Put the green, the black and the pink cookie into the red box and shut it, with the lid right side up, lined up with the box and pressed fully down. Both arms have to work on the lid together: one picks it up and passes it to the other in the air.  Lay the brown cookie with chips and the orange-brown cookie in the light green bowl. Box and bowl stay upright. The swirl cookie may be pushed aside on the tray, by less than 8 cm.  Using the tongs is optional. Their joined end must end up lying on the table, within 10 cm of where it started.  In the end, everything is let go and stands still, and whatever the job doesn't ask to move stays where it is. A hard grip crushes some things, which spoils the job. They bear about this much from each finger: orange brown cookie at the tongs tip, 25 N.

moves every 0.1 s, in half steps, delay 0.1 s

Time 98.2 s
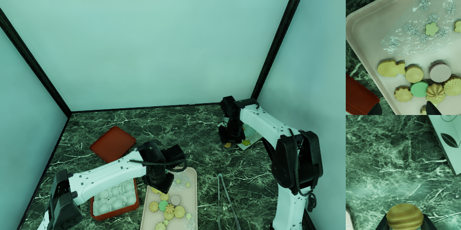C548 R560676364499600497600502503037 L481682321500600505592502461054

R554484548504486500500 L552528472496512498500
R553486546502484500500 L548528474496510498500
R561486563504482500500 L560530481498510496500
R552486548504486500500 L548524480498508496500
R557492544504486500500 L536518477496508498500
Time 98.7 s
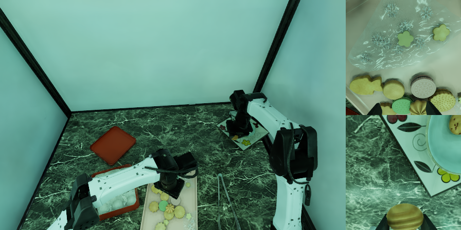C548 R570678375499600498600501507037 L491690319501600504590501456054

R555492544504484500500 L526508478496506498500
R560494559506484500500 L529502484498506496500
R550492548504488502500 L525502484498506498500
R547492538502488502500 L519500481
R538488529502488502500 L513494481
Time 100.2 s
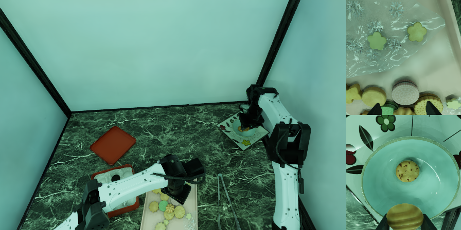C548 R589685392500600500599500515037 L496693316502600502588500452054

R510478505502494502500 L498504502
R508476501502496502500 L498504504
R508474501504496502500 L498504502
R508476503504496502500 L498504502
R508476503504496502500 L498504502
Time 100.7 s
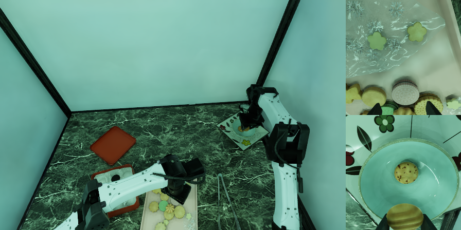C548 R589685392500600499599500516037 L496693316502600502588500452054

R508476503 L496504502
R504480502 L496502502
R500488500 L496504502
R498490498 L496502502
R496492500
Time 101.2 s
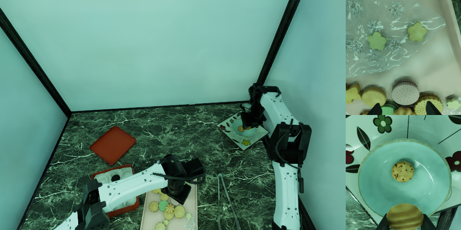C548 R591683393499600500598501518037 L496693316501600502588500452054

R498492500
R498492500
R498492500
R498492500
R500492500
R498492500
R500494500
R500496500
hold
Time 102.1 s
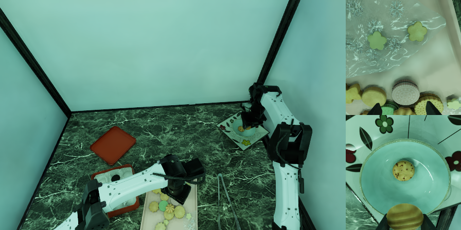C548 R591682392499600501598501518037 L496693316501600502588500452054

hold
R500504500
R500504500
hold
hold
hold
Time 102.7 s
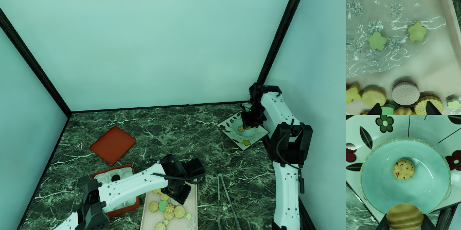C548 R591682392499600500598501518037 L496693316501600502588500452054

R500510502 L502492496502494496495
R500520500 L502482494502490494495
R500540500 L501496488502480494494
R500550502 L509490491505472490500
R499534510 L516476495507476486500
R501528516508500501500 L520482496507482488500
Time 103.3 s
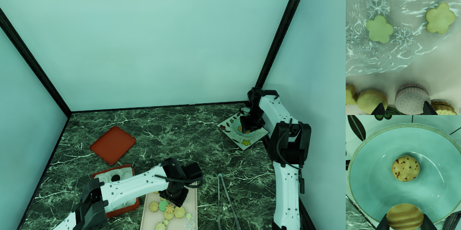C548 R590689390499600496598502518037 L492699313497600500591503458047

R500522520510500501500 L518490495507488490500
R501526516508500501500 L517494493505490492500
R499524512 L516498495505492492500
R499518512 L516504495505494492500
R499512512 L516504495505496492500
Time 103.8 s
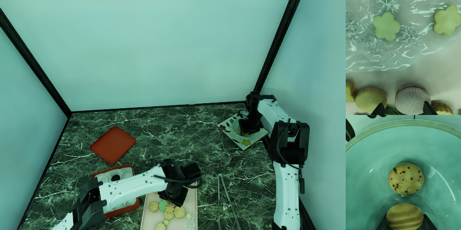C548 R591695390499600498598501518037 L492699313498600500593502463047

R499506510 L516508495504496494500
R500502506 L516512497504496494500
L514516497504496494500
L514520497504496496500
L514522497504498496500
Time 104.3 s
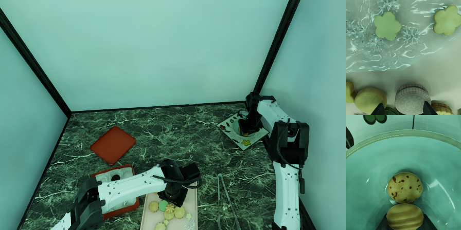C548 R591696392499600500598501518037 L492699313499600501593501464047

L514526497
L514526497
L514528497
L514528497
L514528497
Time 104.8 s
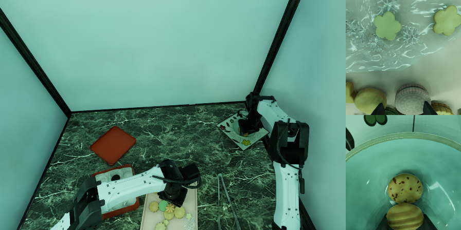C548 R590696392499600500598501518037 L492699313500600501593500464047

L514528497
L514528497
L514528497
L514528497
L514528497
L514528497
L514528497
L514528497
L514528497
L514528497
L514528497
L508510499
L502494500
L502486500
L504476500
L506478500
L510480501
L518484501
L522486502504496496500
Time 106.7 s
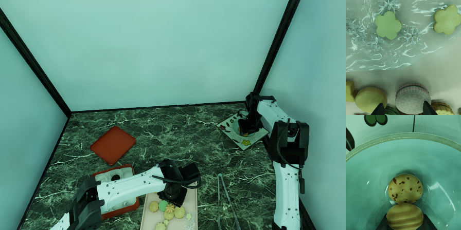C548 R590696392499600500598501518037 L492699313500600501593500464047

L520488500
L514488497
L512486497
L512486497
L512486497
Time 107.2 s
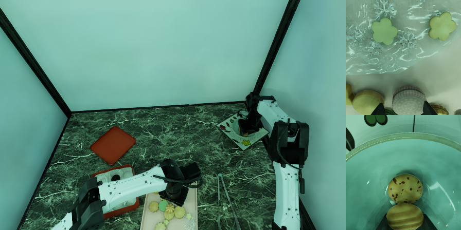C548 R590696392499600500598501518037 L493699313500600501593500464047

L512486497
L512486497
L508490497
L504494498
hold
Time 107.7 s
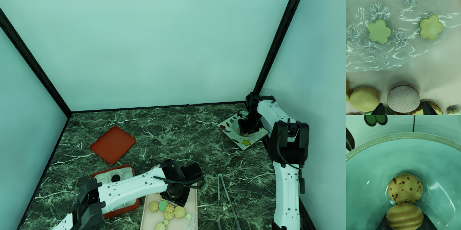C548 R590696392499600500598501518037 L495697313502600503594499465047

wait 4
L500500502
L500502502
L502506504
L502510504
L502514504
L502518504
L500520504
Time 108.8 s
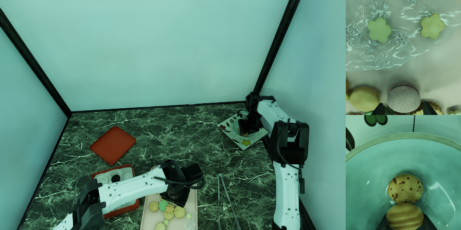C548 R590696392499600500598501518037 L495698313501600503594500465047

L500524504
L498526504
L496528504
L494528502
L494526502
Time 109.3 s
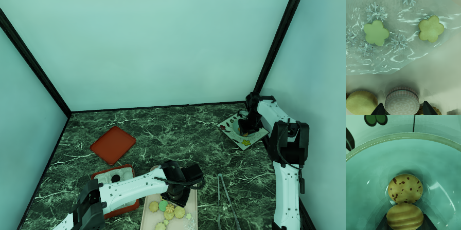C548 R590696392499600500598501518037 L495699313502600503594499465047

L494524502
L492522501
L494518502
L492518501
L492518501
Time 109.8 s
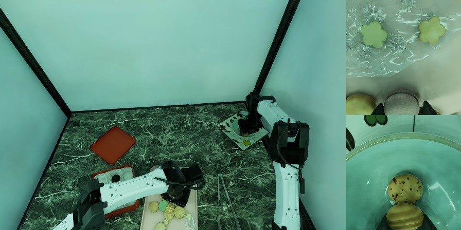C548 R590696392499600500598501518037 L496700313502600503594499465047

L492516501
L496510502
L500504504
hold
hold
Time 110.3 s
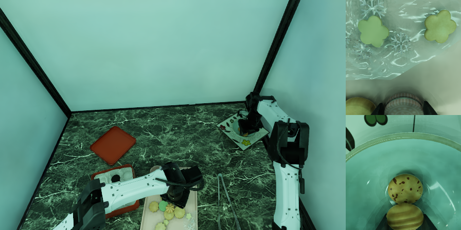C548 R590696392499600500598501518037 L495702313501600503594500465047

R500502500500500500511 L500502500500502500460
R500502500500500500510 L502502500500502500460
R500502500500500500508 L498502500500502500462
L498502500498502500462
L498502500498500500462
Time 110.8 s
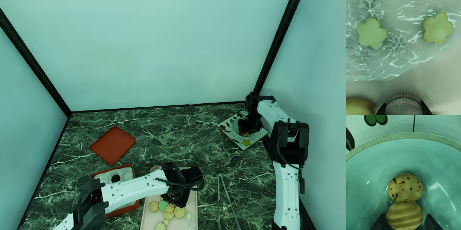C548 R590696392499600500598501518046 L495702313501600503594500465038

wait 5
R500484500 L500498498
R500466502 L500494498
R498422504508500499500 L504462500502500496490
R495378508516500499500 L510428503507500490490
R486350497522498500506 L508384503509500485490
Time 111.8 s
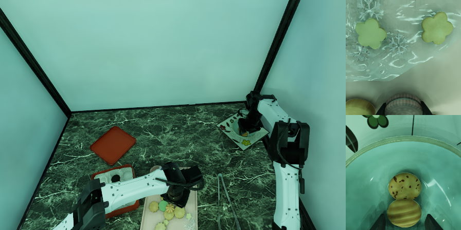C548 R590693392499600501598501518047 L495702313501600503594500465038

R479328490526496498506 L510340505514500477490
R479364490520496500500 L510344505514500477490
R466408475512494499500 L506332506516502473490
R449452462504490498500 L494342506516504475490
R441476453498488500500 L484362503513504481490
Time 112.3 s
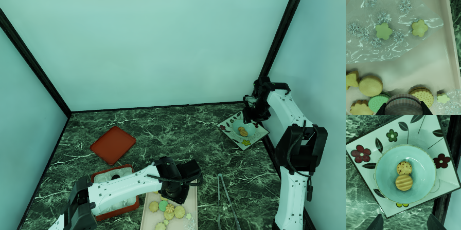C548 R589670390499599514598499519052 L496688313508599506593494464038

R434488447498488500500 L466382497511506487490
R434492451500488498500 L454400498511508491490
R430506446498488498500 L444412500511510493490
R446502470502492498500 L461422505511508493490
R448506474502494498500 L463424509513512491490
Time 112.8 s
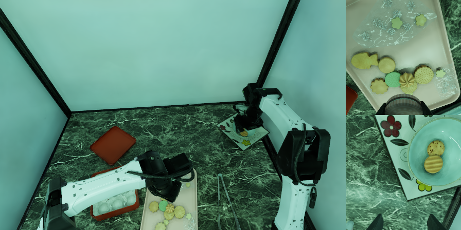C548 R577671377498600506595500530052 L488675312511599508592493461038

R448506472504494498500 L459428509513514491490
R437510457502492498500 L441434506511516493490
R446502468502494498500 L455432511511512491490
R442498469504494498500 L457432513513514489490
R444502468504496498500 L453438510513518489490
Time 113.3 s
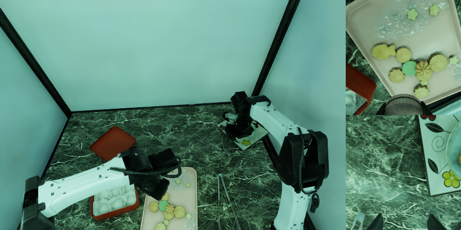C548 R566674369498600503592501538052 L479670312511599508589494455038

R435510453500494498500 L437448505511522493490
R447504464 L453448506511518491490
R444502468502496498500 L455448511511518489490
R445504464502496498500 L451458508511520491490
R438508451498494496500 L435468505510524495490
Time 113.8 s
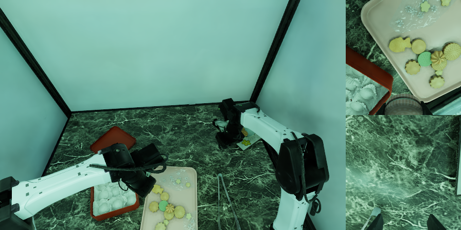C548 R556677360498600500589502545052 L468667314511599509584495447038

R447504462 L449466506511520493490
R445504462500494496500 L449466510511520493490
R447506458500496496500 L449474510511522493490
R442510447498494496500 L433484509508526497490
R449504460 L447480508508522495490
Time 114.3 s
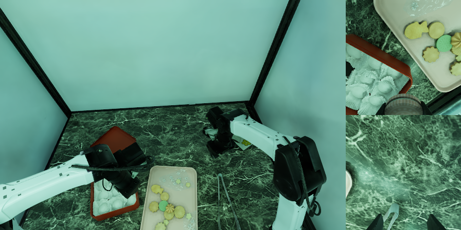C548 R545679350500600496585502552052 L455668314509599508578498438038

R447500460500496498500 L451482508508524495490
R445500458502496498500 L451486508506526494490
R438502447500494496500 L437496507504528498490
R447500456 L451490506504522496490
R445496458502496498500 L453496508504522496490
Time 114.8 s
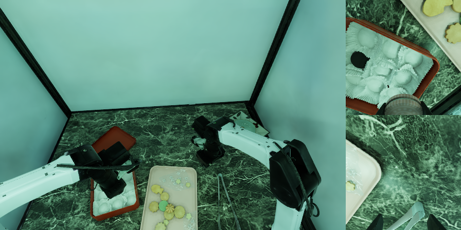C548 R534681340501600494580502559052 L441672316506600506571500430038

R447494456502496498500 L453502506504524496490
R440494447502494496500 L441512506502526498490
R449494456 L455504507502522496490
R447494454502496496500 L461504509504522494490
R447494456500498496500 L463506509502524494490
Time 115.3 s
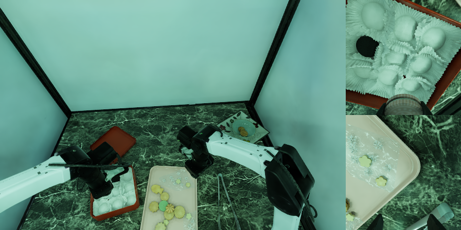C548 R523681330501600494575503566052 L429678316502600502564500423038

R438494449500496496500 L453516506500524496490
R445494460 L465506507502520496490
R443502458500496494500 L479500508504516494490
R445510454499496492500 L491492507505516492490
R438512445497494492500 L489492507504514494490
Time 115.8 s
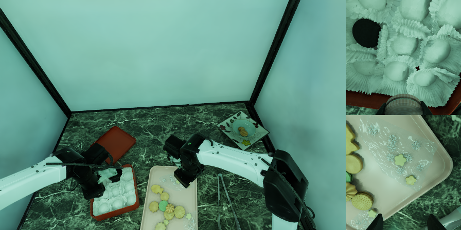C548 R512679321500600496570503571052 L420684316501600498556498417038

R449510456499496492500 L492488505504510494490
R449518456499498492500 L500484506504506494490
R449526456499498492500 L506480504507504492490
R442534451499498492500 L508478507507504492490
R455530460498500494500 L508478505507502492490
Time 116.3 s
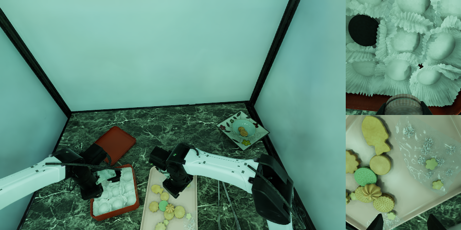C548 R502681312502600495565503576052 L419685316501600497552497415038

R459532465500500494500 L508478505507502492490
R464532475 L508480505504500494490
R459534479 L506486504
R459536481 L504494502
R461530483502502500500 L504496504
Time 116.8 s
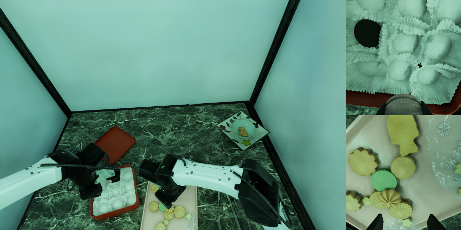C548 R496686305505600493563502578052 L419683317503600500552498414038

R467524489 L504496504
R468520494 L504496504
R471520492 L502496504
R471522492
R471522490
